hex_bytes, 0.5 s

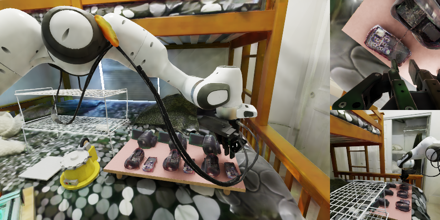R 252 367 574, 14 99 6, -48 2 88, 22. Camera 509, -1 30 95, 100 2 0

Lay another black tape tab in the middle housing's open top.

DDDAEA66F7EF8955C79CA
